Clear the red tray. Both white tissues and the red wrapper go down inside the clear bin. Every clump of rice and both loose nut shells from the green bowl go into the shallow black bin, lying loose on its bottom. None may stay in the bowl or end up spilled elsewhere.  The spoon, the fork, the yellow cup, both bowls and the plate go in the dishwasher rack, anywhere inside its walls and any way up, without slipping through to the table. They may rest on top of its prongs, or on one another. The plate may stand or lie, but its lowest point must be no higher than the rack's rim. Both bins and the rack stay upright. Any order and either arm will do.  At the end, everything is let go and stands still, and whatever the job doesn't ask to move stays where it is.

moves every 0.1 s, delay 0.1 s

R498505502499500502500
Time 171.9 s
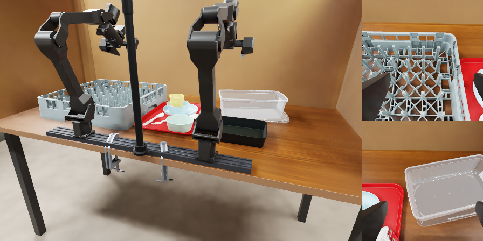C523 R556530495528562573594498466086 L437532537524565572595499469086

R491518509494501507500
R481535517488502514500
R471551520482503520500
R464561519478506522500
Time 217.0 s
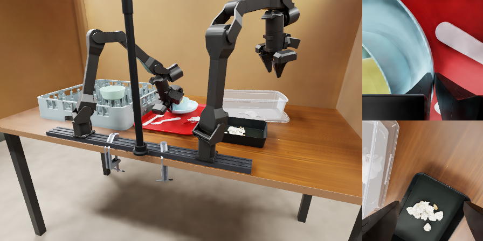C523 R590542458520597514513512402063 L492597512522589540455546423002

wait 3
L500494504
L497482512500497500498
L494465522500494500498
L487452529500491500498
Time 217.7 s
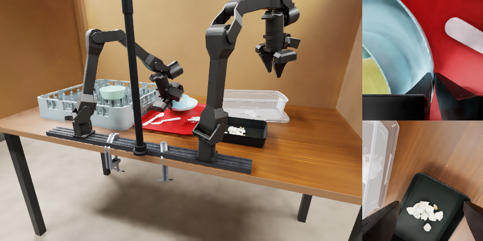C523 R590542458520597514513512402063 L492592515521589540457546422002

L480443531500490500498
L474441528500490500498
L472445522500490500498
L474455515500492500498
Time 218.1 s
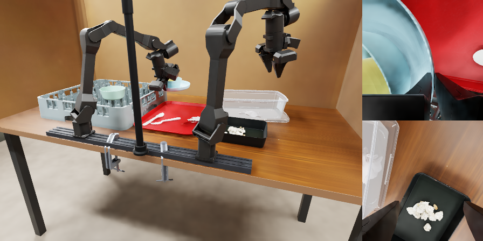C523 R590542458520597514513512402063 L484570527515589543468546417002

L483472508500495500498
L493489502
L499498500
hold
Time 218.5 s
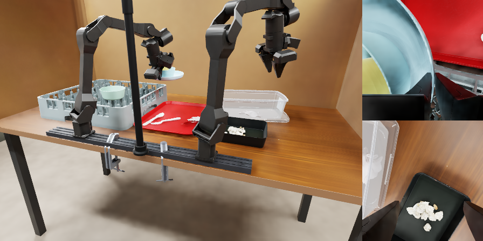C523 R590542458520597514513512402063 L478560530512589544473546415002

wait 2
L491504507500497500498
L469515525500490500498
L442526541500481500498
L424532545500476500498
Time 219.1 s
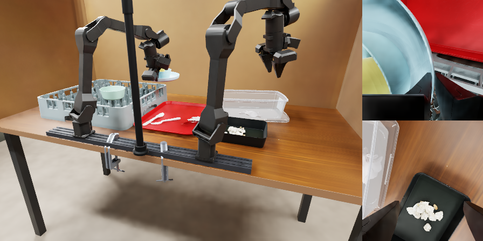C523 R590542458520597514513512402063 L470564536508589545481546413002

L426529536500477500498
L447520521500485500498
L478508508500494500498
L496501501
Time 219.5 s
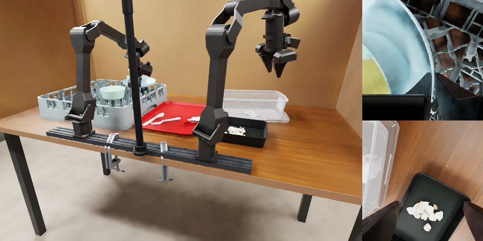C523 R590542458520597514513512402063 L445574548496589546504546411002

hold
hold
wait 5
L500506500
L500512500
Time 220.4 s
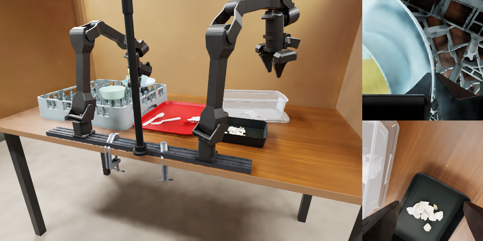C523 R590542458520597514513512402063 L445574548496589546504546411002

L499516500
L499514500
L500508500
hold
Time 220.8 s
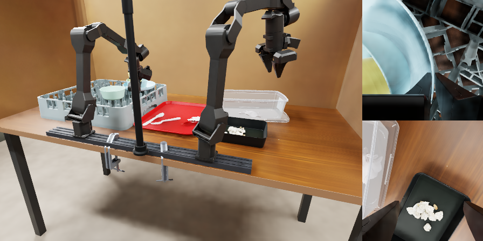C523 R590542458520597514513512402063 L445579548496589546504546411002

L500500500500500500523
L500500500500500500523
L500501500500500500519
hold
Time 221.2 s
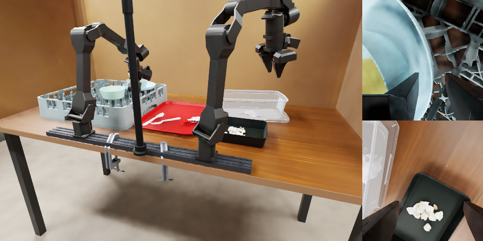C523 R590542458520597514513512402063 L445579549496589546505546411027

L500495496
L500490494
L500487493
L500487494
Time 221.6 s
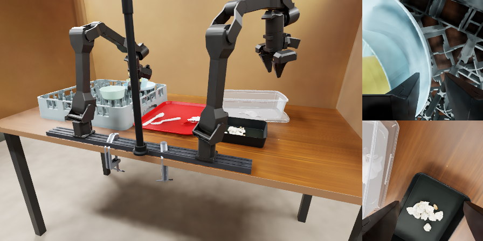C523 R590542458520597514513512402063 L445577547496589546504546411025

L500487496
L500486498
L500485499
L499485499
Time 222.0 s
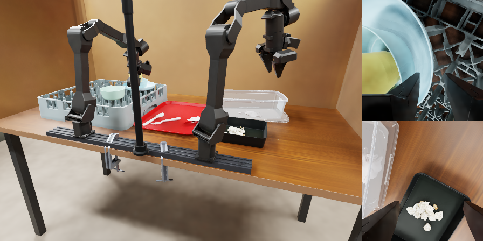C523 R590542458520597514513512402063 L445571546496589546504546411025

L500487500
L500487499
L500486499
L499484499
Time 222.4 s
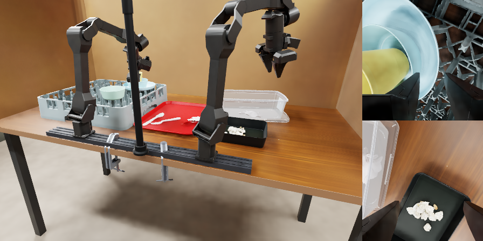C523 R590542458520597514513512402063 L445566546496589546504546411025

L500485500
L500487500
L500493500
L499498500
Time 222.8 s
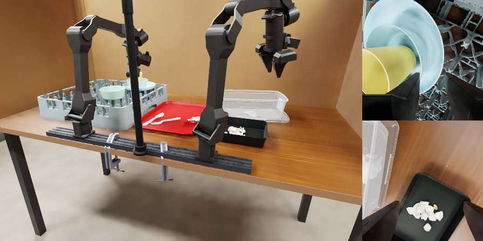C523 R590542458520597514513512402063 L445561546496589546504546412025

hold
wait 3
L502501499
L509504496498498498500
L517510491496497496500
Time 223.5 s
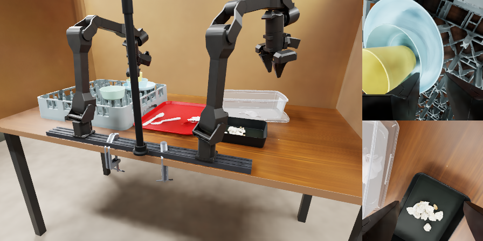C523 R590542458520597514513512402063 L446561545496589546505546411025

L525515486494495493500
L531520480492494493500
L535523475490493493500
L537525469488492493500
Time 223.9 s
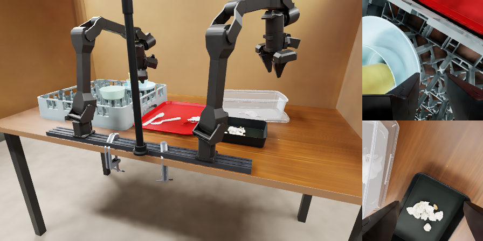C523 R590542458520597514513512402063 L456567539501592538515538409025

L538526465488490493500
L538527461487489494500
L535528458486488496500
L532527455486488498500
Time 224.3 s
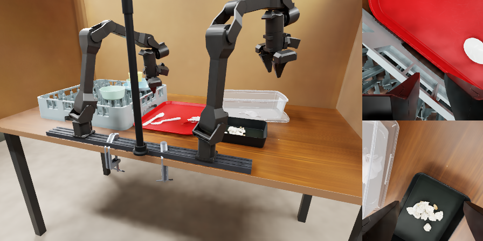C523 R590542458520597514513512402063 L469576527504597525529523407025

L528524455487488499500
L524522456489488501500
L519520459490488502500
L514518463491490503500
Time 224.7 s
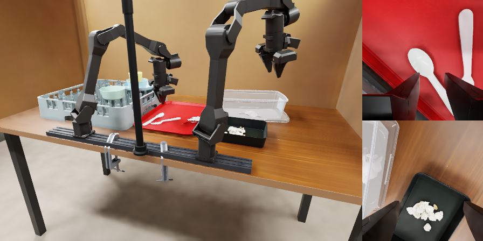C523 R590542458520597514513512402063 L482586507501600507547506412025

L511513470493492502500
L506510478495494502500
L503506486497496502500
L501503494
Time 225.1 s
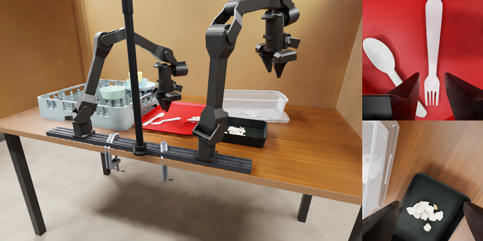C523 R590542458520597514513512402063 L486591496497600499556501417025

hold
hold
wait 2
L500506500
L500512500
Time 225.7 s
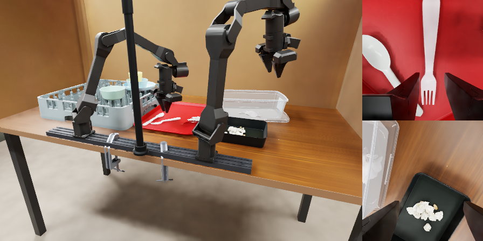C523 R590542458520597514513512402063 L486592496497600498556501417025

L499515500
L500513500
L499512500
L500511500
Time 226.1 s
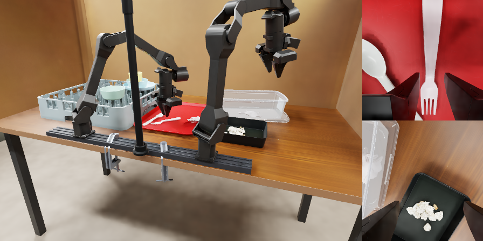C523 R590542458520597514513512402063 L486597496497600498556501417025

L499510500
L500508500
L500508500
L499508500
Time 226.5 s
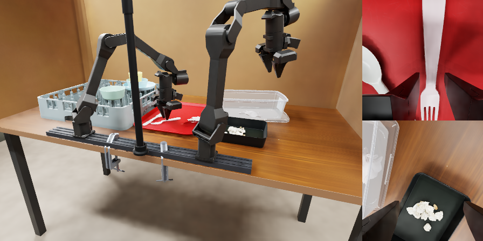C523 R590542458520597514513512402063 L486600496497600498556501417025

L499507500
L500506500
L499505500
L499504500
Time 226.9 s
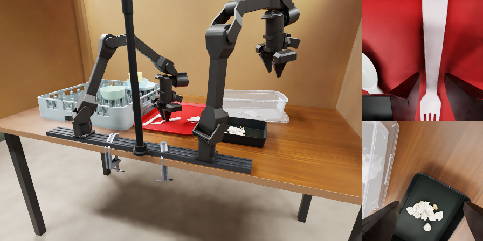C523 R590542458520597514513512402063 L486603496497600498556501417025

L499503500
hold
L499500500500500500495
L500500500500500500495
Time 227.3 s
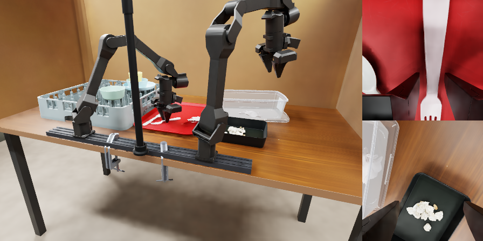C523 R590542458520597514513512402063 L486604496497600498556501417024

L500501500500500500490
L500500500500500500492
L500500500500500500491
L500500500500500500494
